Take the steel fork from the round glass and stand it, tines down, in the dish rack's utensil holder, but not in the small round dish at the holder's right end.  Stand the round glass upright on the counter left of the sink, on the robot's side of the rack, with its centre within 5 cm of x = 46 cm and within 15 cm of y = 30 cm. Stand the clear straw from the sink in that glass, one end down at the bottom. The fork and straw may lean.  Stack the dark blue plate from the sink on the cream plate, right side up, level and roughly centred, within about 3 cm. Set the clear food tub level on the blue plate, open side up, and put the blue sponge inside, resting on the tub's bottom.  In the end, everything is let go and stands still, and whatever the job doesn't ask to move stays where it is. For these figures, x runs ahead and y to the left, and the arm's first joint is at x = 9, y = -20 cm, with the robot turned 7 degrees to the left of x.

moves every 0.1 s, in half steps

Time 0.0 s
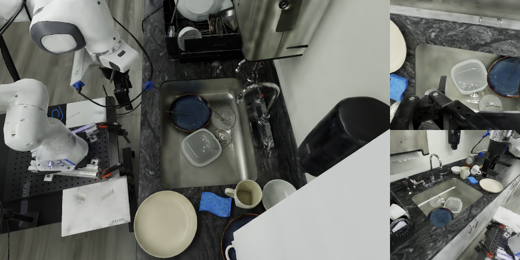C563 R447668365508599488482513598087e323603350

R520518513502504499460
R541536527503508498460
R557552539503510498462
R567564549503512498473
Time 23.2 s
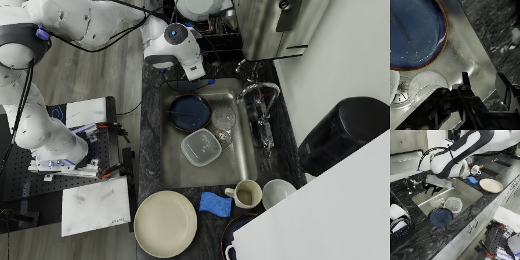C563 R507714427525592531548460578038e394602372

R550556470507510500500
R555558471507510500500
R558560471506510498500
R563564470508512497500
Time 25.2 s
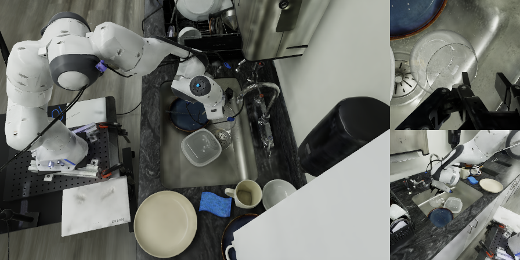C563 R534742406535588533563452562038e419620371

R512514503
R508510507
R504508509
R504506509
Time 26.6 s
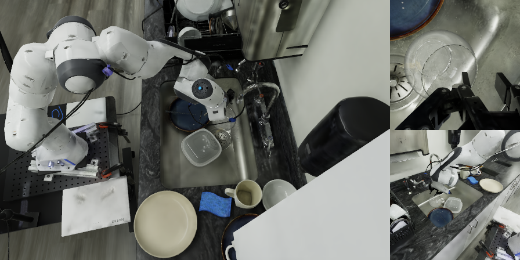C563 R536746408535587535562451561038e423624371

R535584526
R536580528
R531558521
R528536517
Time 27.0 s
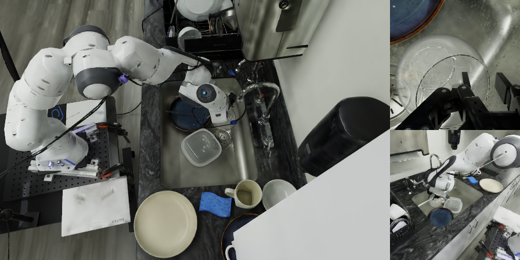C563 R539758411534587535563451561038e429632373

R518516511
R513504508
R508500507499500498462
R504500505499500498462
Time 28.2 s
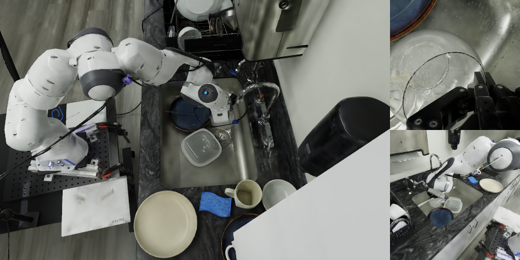C563 R541759412535587535562451561006e430635374

hold
hold
R499482498
R499462498
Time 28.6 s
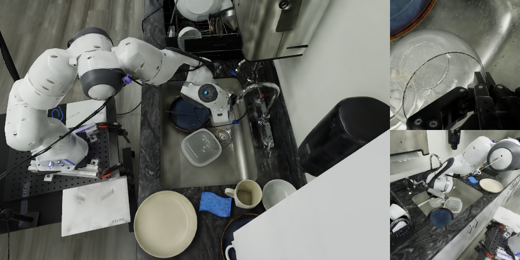C563 R542759412536587534562451561006e430635374

R493426500
R486392505
R470362510
R453348511501494502494
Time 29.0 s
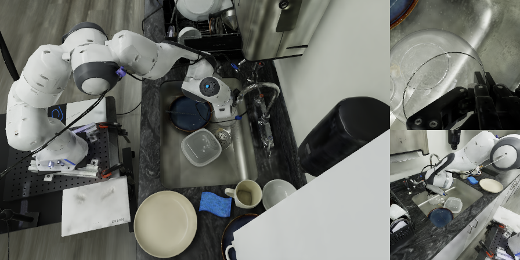C563 R544748413537586534562449560006e426630375

R428350514500492503494
R409358516499488506494
R393368518498486507494
R384374520496486505494
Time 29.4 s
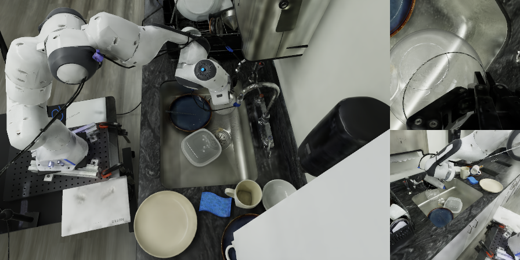C563 R538728418536586537559448562006e416618375

R403410508496490505494
R423444498496492505494
R444474489496496505494
R460492483494496505494
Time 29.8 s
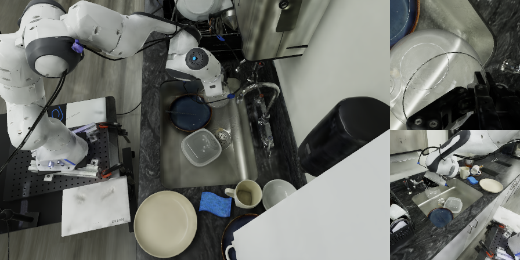C563 R531720420535586538558448563006e409611374

R468496484495496504494
R472492489495496504494
R477488493
R482486496
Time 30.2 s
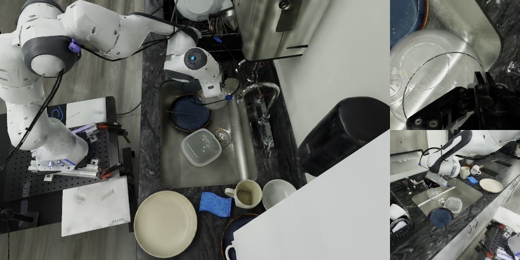C563 R528720419533587537558451565006e407610373

R490488497
R496494498
hold
R504504499
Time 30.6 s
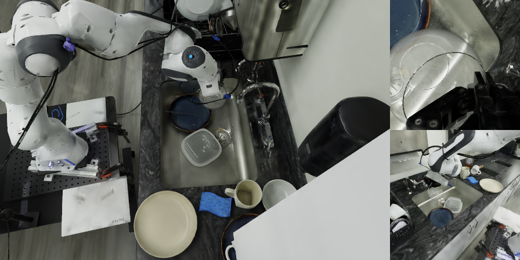C563 R526718419532587537558451565006e406609372

R506506501
R506504501
R506504501
R506504501
R506504501
R506504501
R506504501
R480500517500498500494
R454496532502494499494
R429492546502490499494
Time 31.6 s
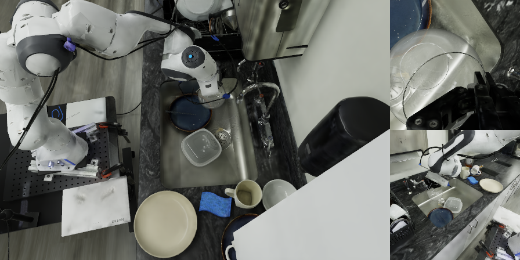C563 R524720421531587537558451566006e405608373

R432490539500490497494
R422482536499490496494
R415476537501490494494
R405476540501488494494
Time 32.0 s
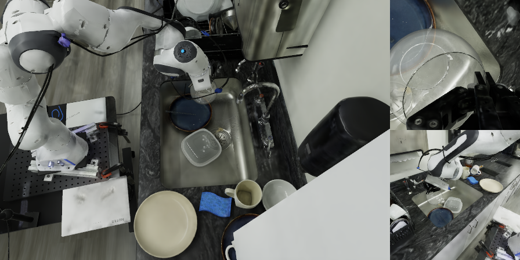C563 R515720427528588539555452569006e401606373

R420476530501490494494
R419476532501492494494
R417478533501492494494
R409478539502490493494
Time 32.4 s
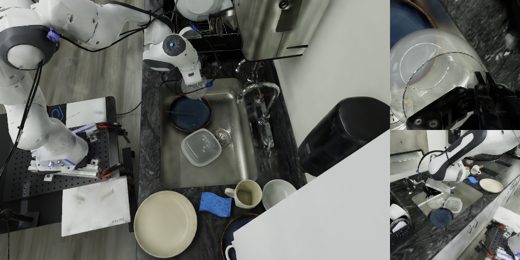C563 R504718433526588540551453572006e395603372

R423480531502492493494
R419478532502492493494
R417478533502492493494
R408478537504490495494
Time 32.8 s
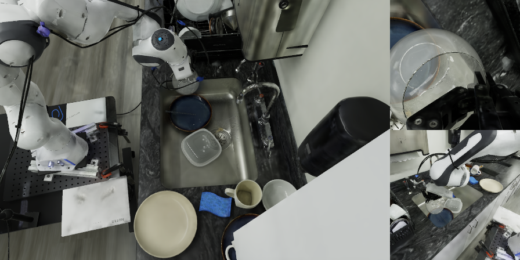C563 R494717439524588541547453574006e390600372

R425480530504492495494
R422478529502492493494
R420478530502492493494
R412478536502490493494
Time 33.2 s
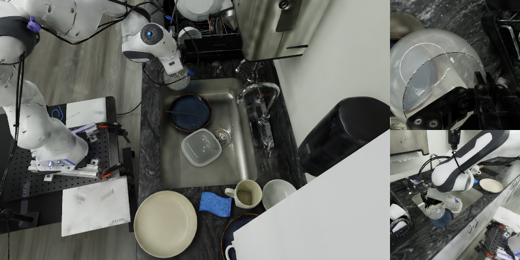C563 R483716445521588542543452577006e384598371

R426480528504492495494
R425478530504494495494
R423478531504494495494
R413478538504492495494
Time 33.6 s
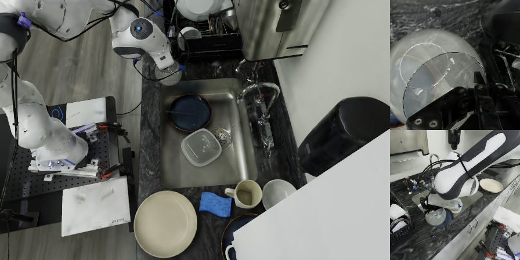C563 R472715451519588544538452579006e379597371

R429480532504496495494
R431480538504496495494
R433482544504496495494
R427482553503494498494
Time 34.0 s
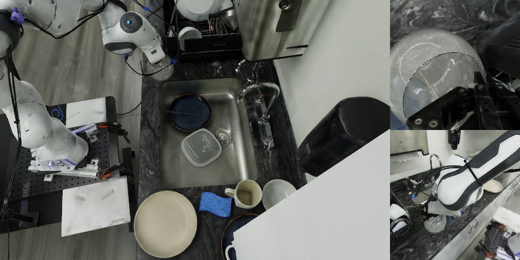C563 R462714458517588545534452581006e375596370

R443484541
R448484547502496496494
R453486553501494494494
R453488563501494494494
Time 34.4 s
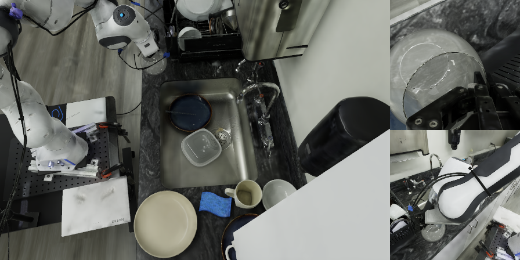C563 R454713466515588546531452582006e373596371

R462488556504496495494
R471500555504496495494
R481512547504496495494
R487520545
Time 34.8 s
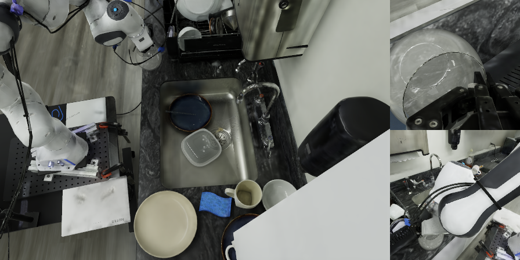C563 R448713472514588546527452583006e373596373

R495518539
R501520532
R507520522
R508520517
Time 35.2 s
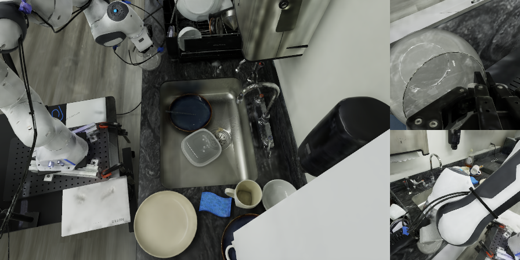C563 R447717475514588546527452584006e375597375

R508520517
R506518515
R505512516
R506510515
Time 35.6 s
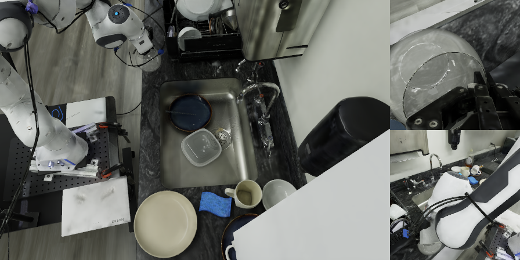C563 R447720475514588546528452584006e377598377

R506510515
R506506515
R506504515
R508502514505500496530
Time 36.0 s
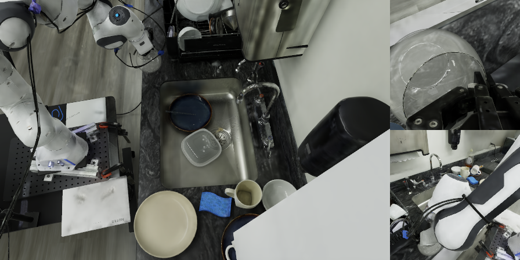C563 R447721475514588546528452584007e378598378

R508498514505500496530
R507498512505500496528
R506500511503500498518
R503502508502500499508
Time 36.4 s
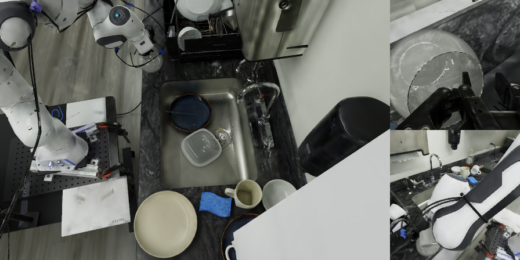C563 R447720476514587547527451583036e379598378

R502504506
R501502504
hold
hold
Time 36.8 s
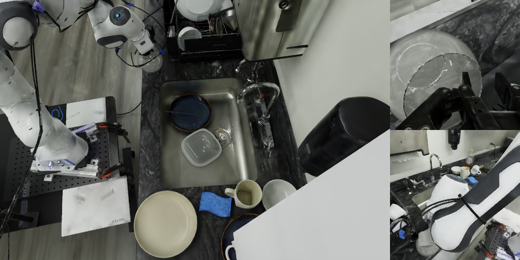C563 R447721477515587547527451583036e379599379

hold
hold
hold
hold
hold
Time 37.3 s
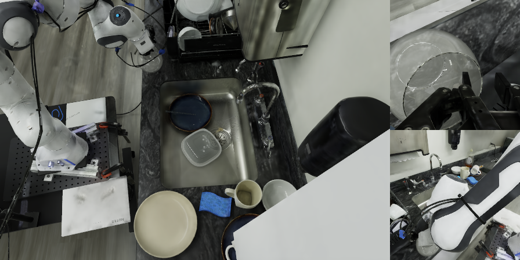C563 R448721477515587547527451583036e379599378

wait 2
R494472485
R489446468
R493432445497498502500
R495430421492496506500
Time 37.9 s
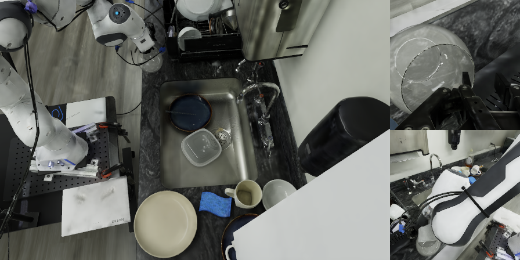C563 R449716475515587548526450582036e376597376

R507452400486492508500
R519478386481490512500
R527498384478490514500
R534512386478488514500
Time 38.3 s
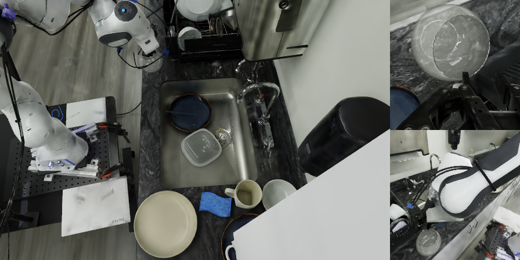C563 R453711462508590543526457586036e372595369

R536518392478486514500
R539518403478486514500
R542524410478486514500
R547532417478486514500
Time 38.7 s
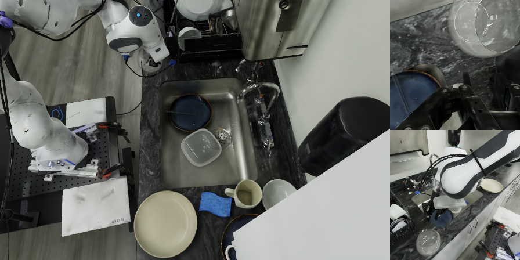C563 R459713448501594535523466591036e374595367

R546540425480486513500
R551552431480486513500
R553562435481486514500
R552566440482488513500
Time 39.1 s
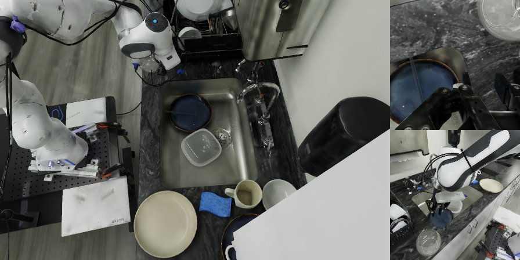C563 R466719439494596528520474595036e381597369

R555572443482488513500
R555576446482488513500
R554578449482488513500
R556580448482488513500
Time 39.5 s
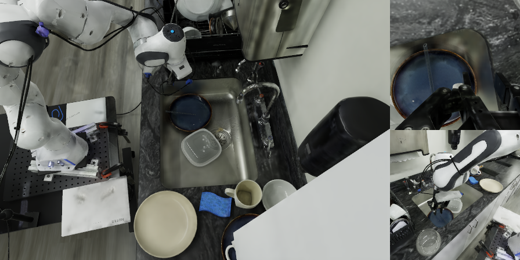C563 R473730432489597521517481597036e392601372

R556582448482488513500
R557580447482488513500
R557580447482488513500
R559580448482488513500
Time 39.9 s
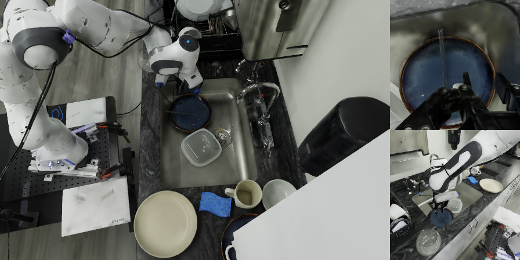C563 R481741425483598514513488598036e403608376

R555576451484488515500
R543558460487490512500
R536550465488492511500
R531540469489492508500
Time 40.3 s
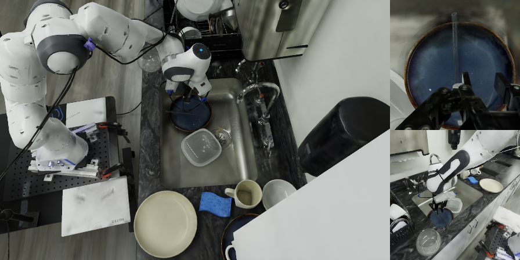C563 R487750421479597508510494599036e411615379

R527534469490494507500
R524530469490494507500
R520526470490494507500
R515522471492494506500
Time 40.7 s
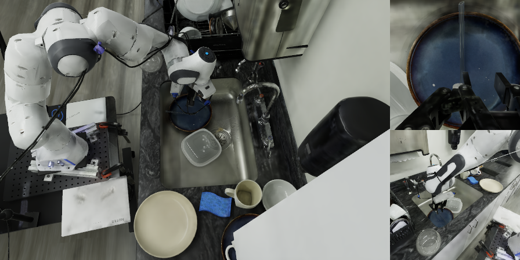C563 R490754419477597505509496600036e415619380

R515518474492494506500
R512516473492496506500
R511516474493496508500
R511516474493496508500
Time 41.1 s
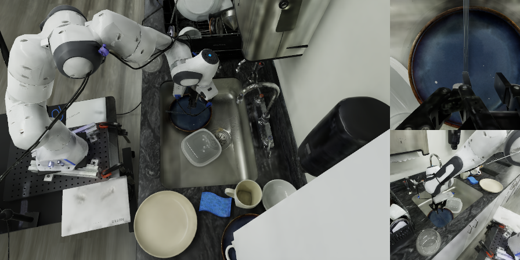C563 R492756417476597504508498600036e417621380

R507512477494496505500
R506508478494496505500
R503504480495496504500
R501502482495496504500
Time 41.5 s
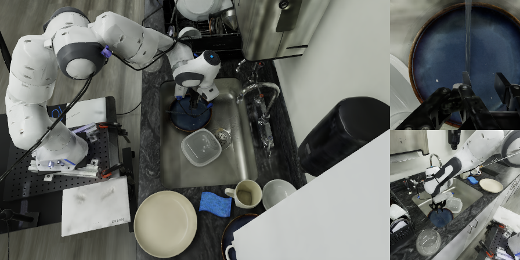C563 R493757417476597503507498600036e419622381

R498500481495498504500
R498500481495498504500
R498500484
R498500491
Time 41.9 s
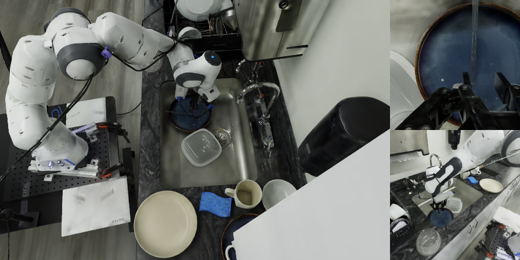C563 R493757414475597501506500600036e419622380

R499502498
R498502504
R499500506
hold
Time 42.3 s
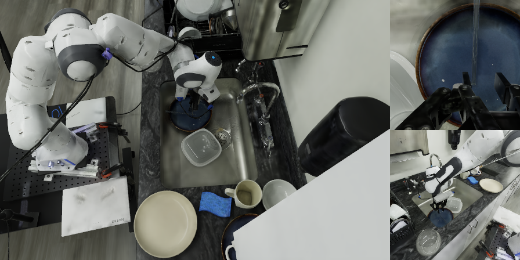C563 R493758414474597501505500600036e419623380

hold
hold
hold
hold
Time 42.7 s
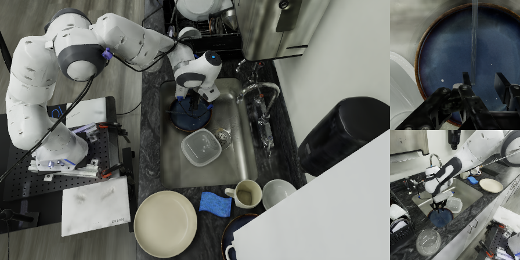C563 R493758415474597501506501600036e420623380

R494530499
R490560497
R486584498500498500500
R487592500
R487588502
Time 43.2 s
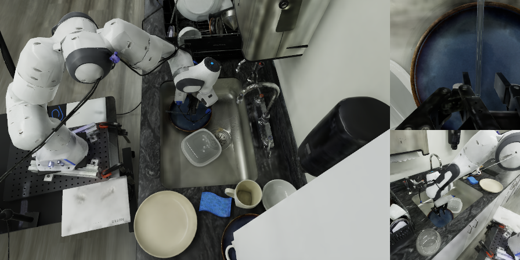C563 R490768414472596500506502600036e422627381

R492562503
R498540504
R502518503504498495500
R505508504504498495500
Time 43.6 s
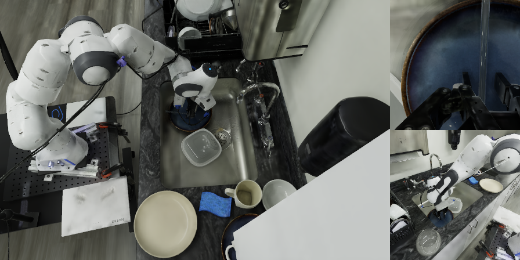C563 R488774414472596500506502600036e425631382

R507504502504498495464
R507502502504498495464
R507502502504498495468
R507502502504498495478
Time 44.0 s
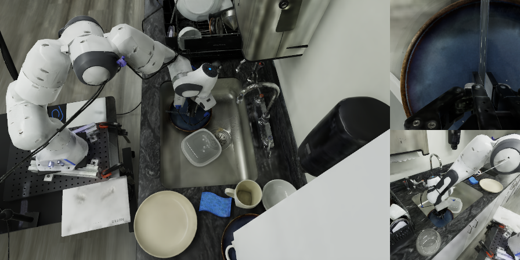C563 R489774414473596500506502600010e425631382

R503502500502498496488
R500502500502498499492
R497504500502500499492
R494504499502500499492
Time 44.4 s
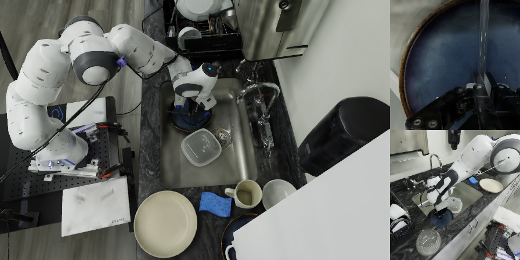C563 R490774415474596500505501600008e425631382

R494502499
R494502499
R494502499
R494502499
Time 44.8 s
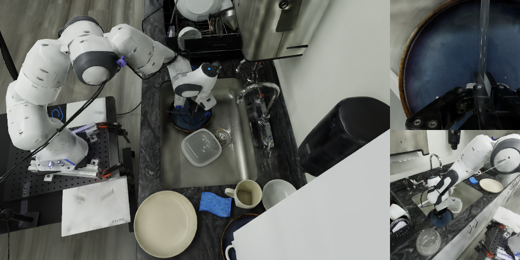C563 R490774415474597500505501600008e424630382

R499484498
R502468499
R506434498498502497492
R513402498498504494492
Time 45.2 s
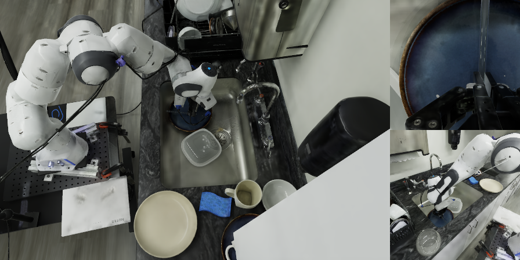C563 R491772415475597501505500600008e423629382

R515370496496506491492
R512352493493508488492
R507344492490510487492
R500346490489510488492
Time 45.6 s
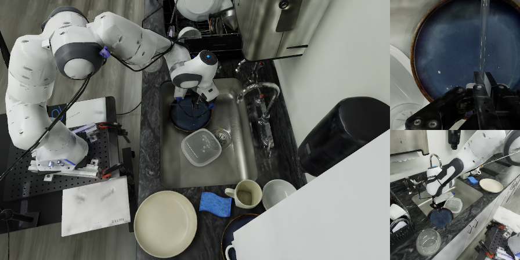C563 R496755416483599503508499600008e417620380

R493386488487508492492
R488426487489506498492
R485462484488504501492
R486482485490502503492
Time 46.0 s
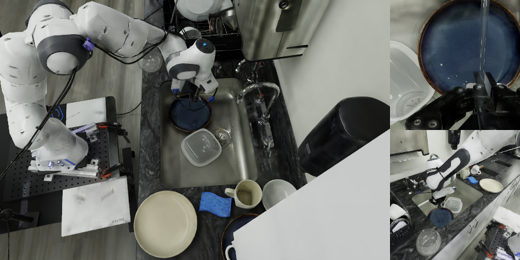C563 R496745416486599502510499600008e411614378

R489486486490502503492
R494484489491502502492
R497482492493502500492
R498482497
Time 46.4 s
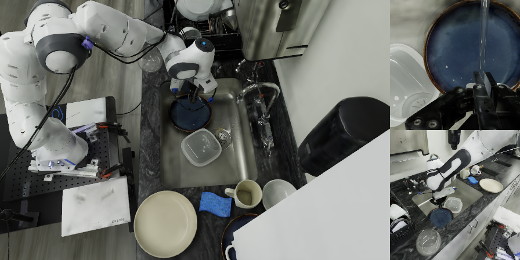C563 R495745414486599498510503599008e411614379

R499486498
R500494500
hold
R502504499
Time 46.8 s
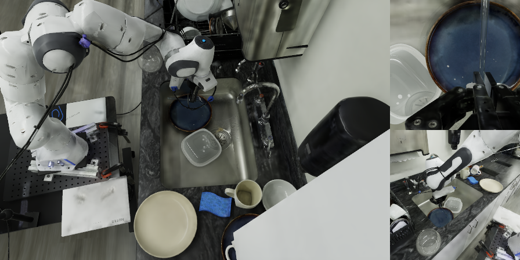C563 R494743414486599498511504599008e409613379

R503504500
R501504502
R501504502
R501504502
R501504502
R501504502
R501504502
R487462510495506486492
R473420521489512473492
R459378529487516460492
R444348535487518452492
